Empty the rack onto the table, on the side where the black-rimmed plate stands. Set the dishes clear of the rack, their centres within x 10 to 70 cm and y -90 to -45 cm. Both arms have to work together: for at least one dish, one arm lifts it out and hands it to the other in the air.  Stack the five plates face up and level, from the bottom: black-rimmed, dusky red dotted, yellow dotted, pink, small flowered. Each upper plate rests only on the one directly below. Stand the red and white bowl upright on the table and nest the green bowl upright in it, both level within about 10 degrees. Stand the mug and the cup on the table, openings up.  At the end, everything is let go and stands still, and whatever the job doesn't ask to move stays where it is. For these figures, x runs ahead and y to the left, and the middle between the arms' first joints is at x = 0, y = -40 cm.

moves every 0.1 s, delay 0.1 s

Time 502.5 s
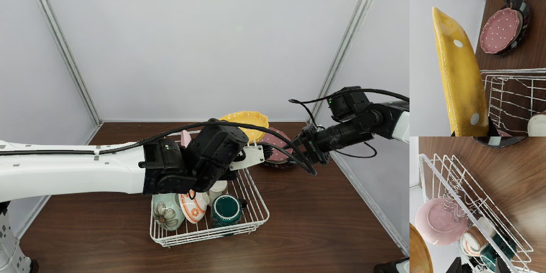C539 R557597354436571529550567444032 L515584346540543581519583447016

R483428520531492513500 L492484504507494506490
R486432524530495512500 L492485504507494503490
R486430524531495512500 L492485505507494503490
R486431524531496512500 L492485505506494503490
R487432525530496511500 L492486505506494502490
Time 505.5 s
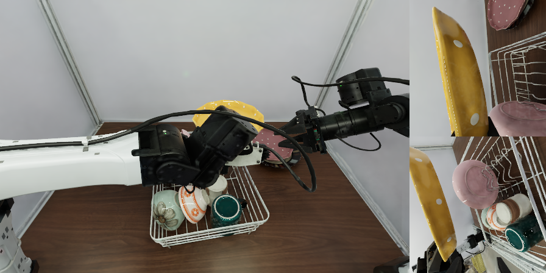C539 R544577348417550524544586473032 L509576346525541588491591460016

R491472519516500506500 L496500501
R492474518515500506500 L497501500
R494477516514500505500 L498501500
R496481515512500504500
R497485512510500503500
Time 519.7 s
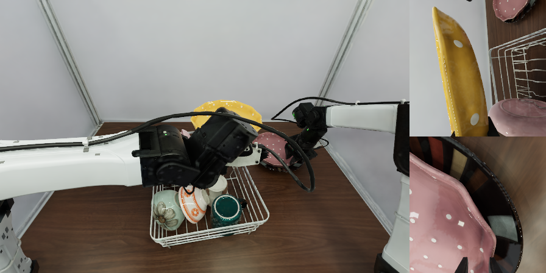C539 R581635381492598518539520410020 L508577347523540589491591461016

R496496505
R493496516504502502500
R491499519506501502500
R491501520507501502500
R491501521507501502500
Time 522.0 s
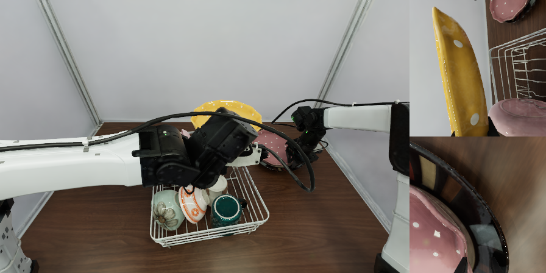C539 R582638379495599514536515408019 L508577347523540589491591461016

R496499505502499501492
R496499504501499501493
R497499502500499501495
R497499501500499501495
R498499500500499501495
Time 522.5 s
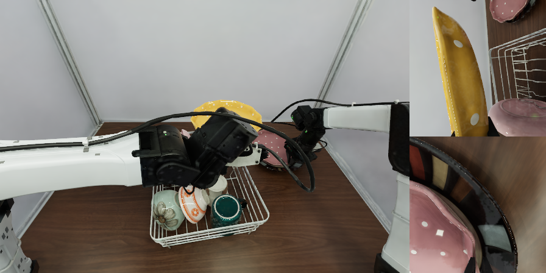C539 R582638381494598517536518408003 L508577347523540589491591461016

R498500498
R498500498
R499500498
R499500498
R499500498499499500506
R498500498
R499500498
R499500498
R499500498
hold
R499498499
R499495500501500501500
R499493500502500501500
R499491500503500501500
R499488501504500502500
R499485501505500502500
R499482500506500502500
R498478500507500503500
R498474500508500504500
R498471501509500504500
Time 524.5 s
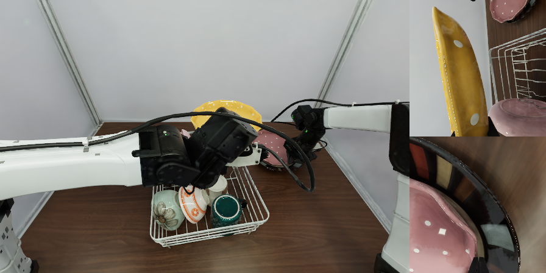C539 R582637381493598518536519409000 L508577347523540589491591461016

R499469501510500504500
R499469502511500504500
R500471503510500504500
R500473505510500503500
R501477505508500502500
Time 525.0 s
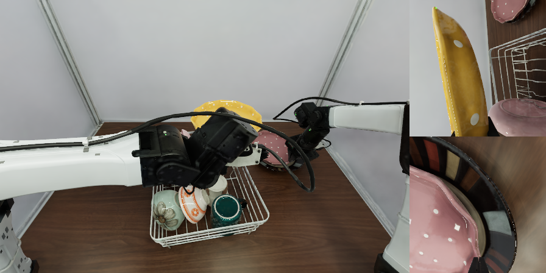C539 R581633381491597522536524410000 L508577347523540589491591461016

R501480504507500502500
R501480503507500502500
R501481503507500502500
R500482503506500501500
R500486503505500501500
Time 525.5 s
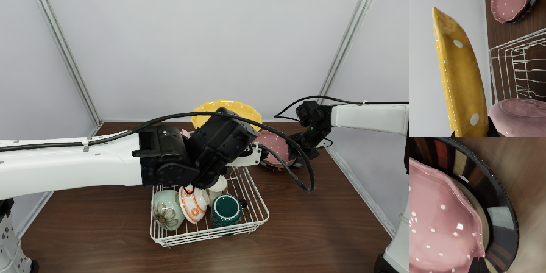C539 R580631381489596525536527411000 L508577347523540589491591461016

R501493502
hold
R501503500
R501503499
R501502500
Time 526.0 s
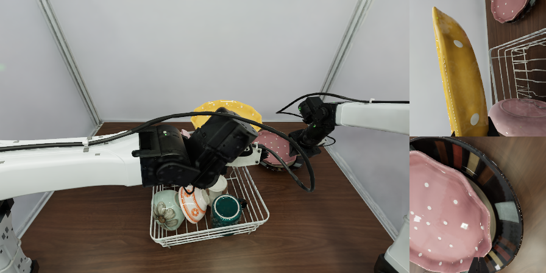C539 R580627382489595529535531412000 L508577347523540589491591461016

R502502500
R501502500
R501502500
R501502500
R501502500
R501502500
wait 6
R498504498499501500524
R496506497499503500524
R495509496499505500518
R493511495499506500500
R493512495500508500500
R490511496501508500500
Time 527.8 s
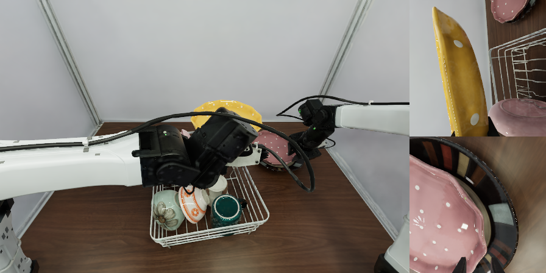C539 R580630380489595528533530410022 L508577347523540589491591461016

R490512499501507499500
R493511502502507499500
R496509505502506499500
R497512504501505498500
R497513504501504498500
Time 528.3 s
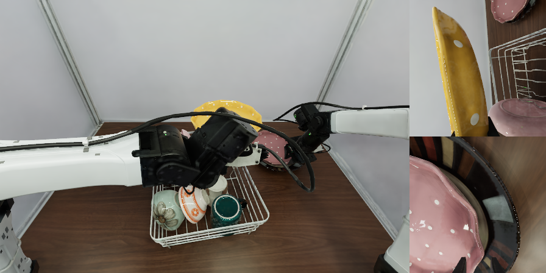C539 R578634380489595528527530409022 L508577347523540589491591461016

R497513503501503498500
R498513503501502498500
R498511503500502498500
R498508503
R498506501
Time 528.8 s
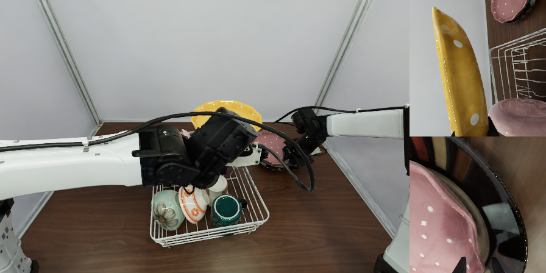C539 R578637381489595529526531409022 L508577347523540589491591461016

R498503501501502498500
R498501502501502498500
R498502501501502498500
R499502500
R499502500
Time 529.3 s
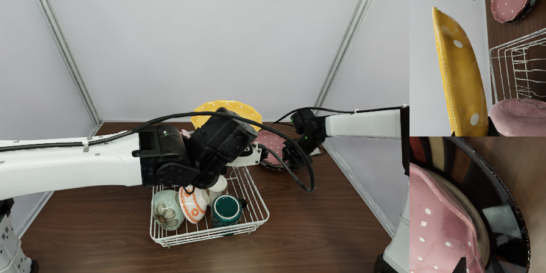C539 R577638381490595529526531409022 L508577347523540589491591461016

R500502500
R501502499
hold
hold
hold
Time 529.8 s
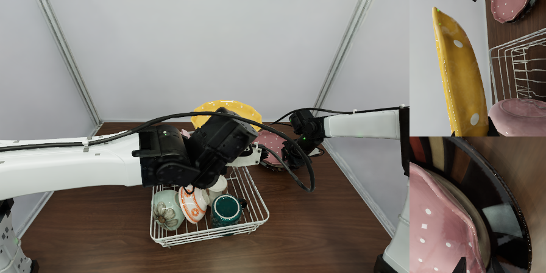C539 R577638381492595530525531408022 L508577347523540589491591461016

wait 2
R499502501500499500495
R499504501500499500495
R499503501500500500491
R499502501500500500491
R499500501500500500492
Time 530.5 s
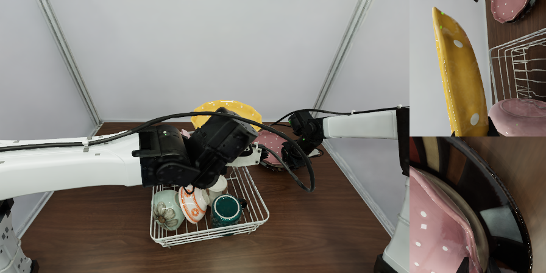C539 R577639381492595529525530408015 L508577347523540589491591461016

R499499501500500500494
R500499501500500500495
R500499501500500500495
R500499501500500500495
R500499501500500500506
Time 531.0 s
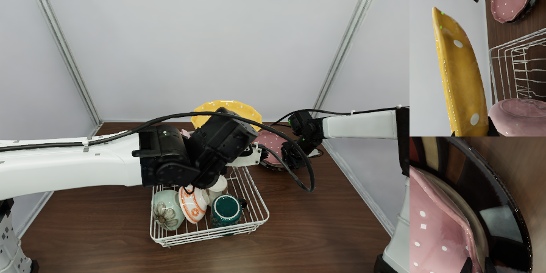C539 R577640381492595529525530408011 L508577347523540589491591461016

hold
hold
hold
hold
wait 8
R500497500
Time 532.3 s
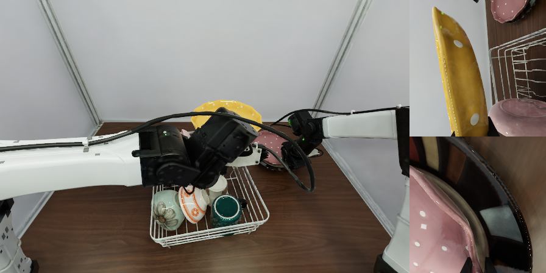C539 R577639381492595529525530408011 L508577347523540589491591461016

R500495500
R501493499499500500500
R501490498
R502489496498500499500
R503488495498500498500
R504490494497500498500
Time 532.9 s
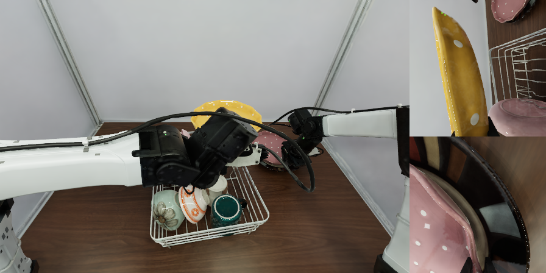C539 R577639381492596527526528407011 L508577347523540589491591461016

R504491493497500498500
R505493492497500497500
R505494491496500497500
R506494490496500496500
R507495489495500496500
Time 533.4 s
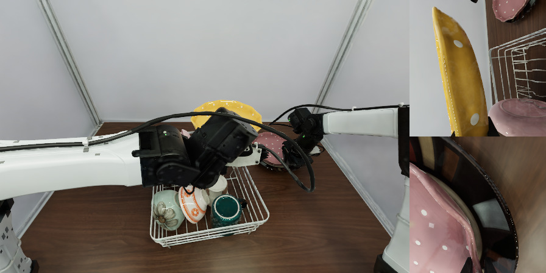C539 R578637379494597523526524406011 L508577347523540589491591461016

R506496491496500496500
R506496493497500497500
R505497495
R504498495
R504498496
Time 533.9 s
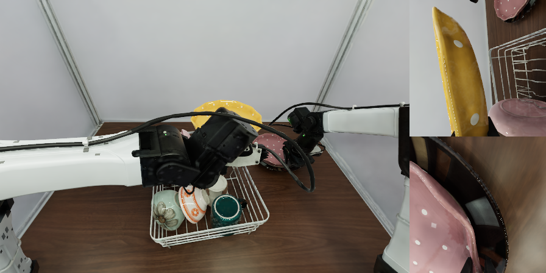C539 R578637377495598520526521406011 L508577347523540589491591461016

R504498496
R504498496
R504498497
R503498497
R502498498
R502498498
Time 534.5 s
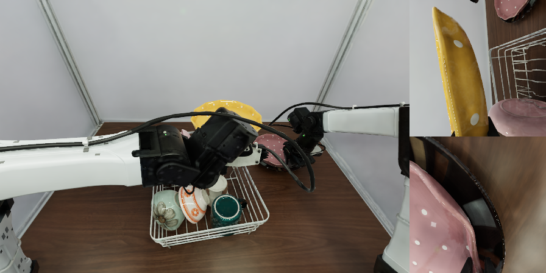C539 R579637377497598519527520406011 L508577347523540589491591461016

R501498499
R500498499
R500498499
R500498499
R500498500
R499498500
R499498500
R499498500
R499498501
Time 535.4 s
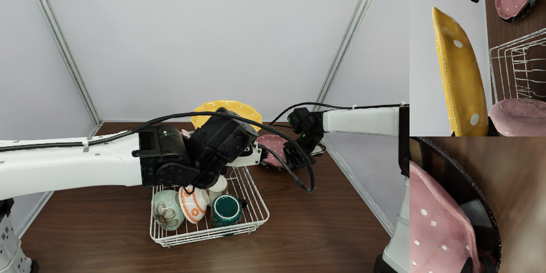C539 R579637376498598518527518406011 L508577347523540589491591461016

R499498501
R499498502
R499498502
R499499502
R499499502
R499499502502500501514
R499499502502500501510
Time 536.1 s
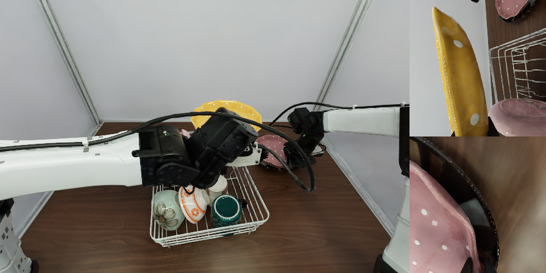C539 R579637376498598518527518405012 L508577347523540589491591461016

R499499502502500501507
hold
R499504500
R499505500
R499505499
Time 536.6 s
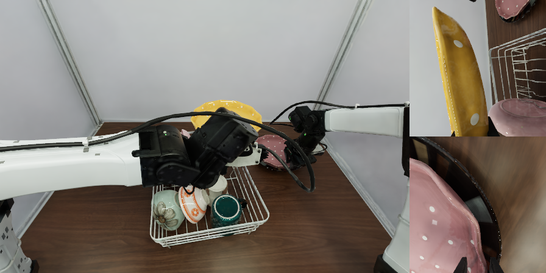C539 R579635376497598520527520406021 L508577347523540589491591461016

R500497496
R500488495
R499474492499498501500
R497462489501497502500
R490453489505493506500
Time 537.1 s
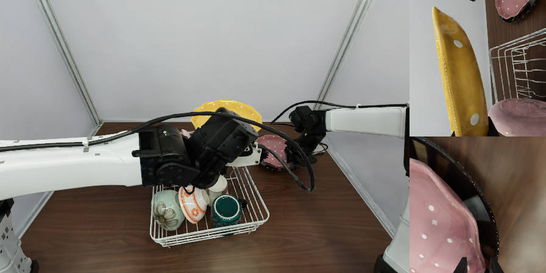C539 R579634375497598520527520406021 L508577347523540589491591461016

R484450491509488509500
R478451491511484512500
R474456488511481514500
R472462483511479515500
R470465482511477515500
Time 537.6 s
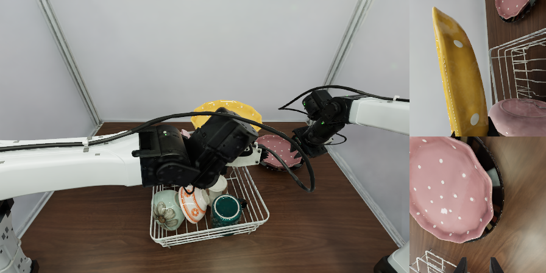C539 R575616372485594531533535412021 L508577347523540589491591461016

R469464484512476515500
R468461487514476516500
R468460487515476516500
R468460485515476516500
R468458485516476516500
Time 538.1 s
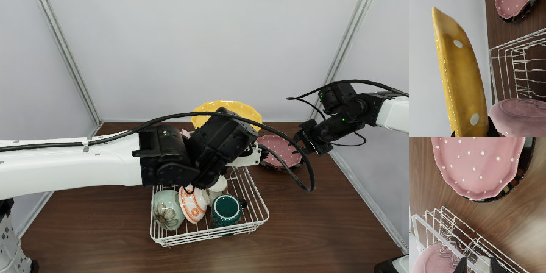C539 R567602365462584538544553428021 L508577347523540589491591461016

R468457484517476516500
R469457483517476516500
R469456483517476516500
R469455482518475516500
R470455482518475516500
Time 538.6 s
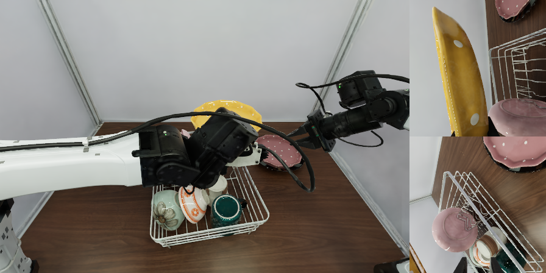C539 R559587359440568541547572449021 L508577347523540589491591461016

R470454480518475516500
R470454479518475516500
R471464485516479513500
R472474491513483510500
R474482496510487508500
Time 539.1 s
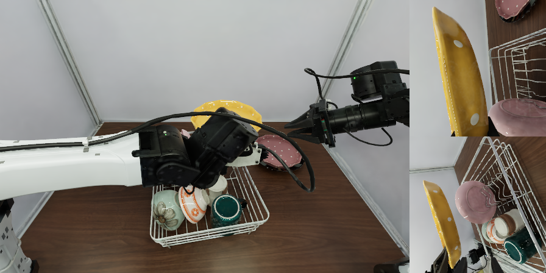C539 R551574353422551536544586472021 L508577347523540589491591461016

R478488499508490506500
R482492500506492505500
R483494501505493505500
R483494501504494505500
R483495501503494505500
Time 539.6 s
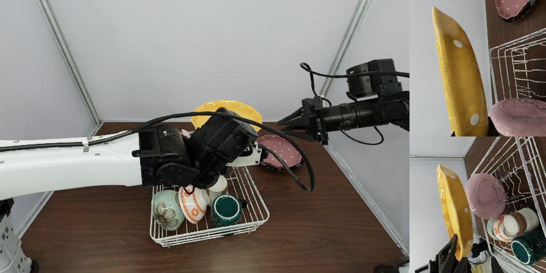C539 R545572352418546534542589482021 L508577347523540589491591461016

R486495501502495504500
R490496501502495503500
R492498501501496503500
R493498501501496503500
R493498501501496503500
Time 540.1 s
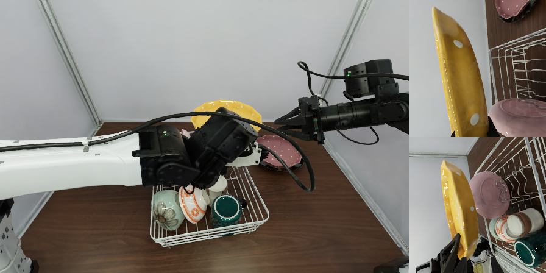C539 R543571352417544533541590484021 L508577347523540589491591461016

R493499501500496503500
R494499501500496502500
R495501501500497501500
R497500501
R498498500
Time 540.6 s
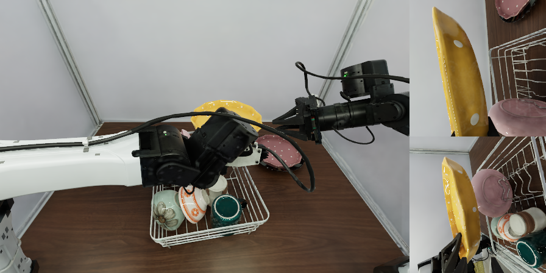C539 R542571353415542530539591485021 L508577347523540588491591461016

R500497500
R500498500
R501498500
R501498501
hold
hold
R501498501
R501498500
R501498500
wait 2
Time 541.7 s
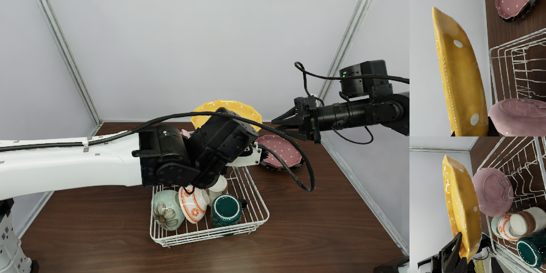C539 R541571353414542530539591486021 L508577347523540588491591461016

hold
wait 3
R493499501500500500537
R486501502499500500537
R478504506499500500525
R475508510
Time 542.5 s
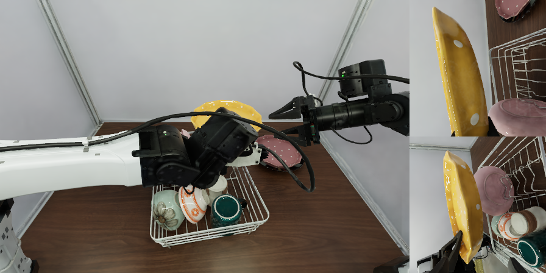C539 R539571352414542528540591487056 L508577347523540588491591461016

R479509514499503500500
R483508514500504500500
R486506513501504500500
R487507512500504500500
R488508512500504500500
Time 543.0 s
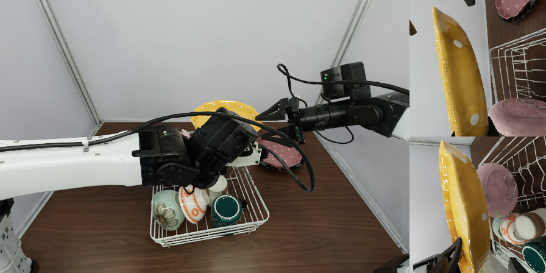C539 R532573353414542527541591487057 L508577347523540588491591461016

R489508511499504500500
R490508510499503500500
R490508509499503500500
R490508509499503501500
R493506508500503501500
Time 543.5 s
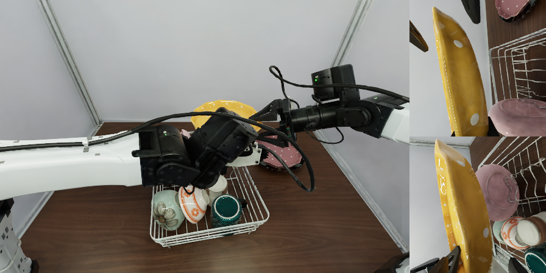C539 R529575355414543528541590487057 L508577347523540588491591461016

R495505507
R497506506499503500500
R498507505498503500500
R498508505498502499500
R498508504498502500500
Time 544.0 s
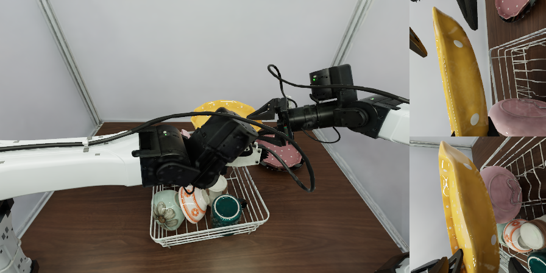C539 R528574356414542529540591488057 L508577347523540588491591461016

R498507504
R499505502
R500505501
R500506500
R500507499
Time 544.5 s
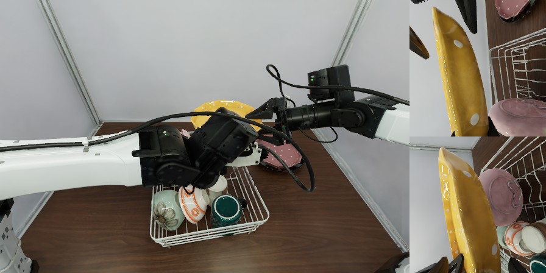C539 R527574357414541530539591487057 L508577347523540588491591461016

R501506498
R501504498
R500502499
hold
hold
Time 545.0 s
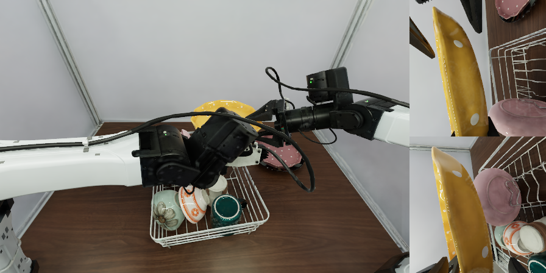C539 R527576357414542530539591486057 L508577347523540588491591461016

R500500499500500499460
R500500499499500499460
R500500499500500499460
R500499499500500500481
R500498499500500500483
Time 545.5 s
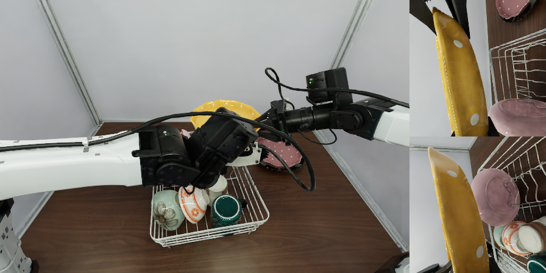C539 R527576357415542530540591486018 L508577347523540589492592461016

R500499499499500500483
R500499499499500500483
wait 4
R500494499501500501490 L501500500501501502539
R499489499502499502490 L501500500501501502540
R499484500505499503490 L498498491500501501534
R496468503512497507490 L494502481498501502500
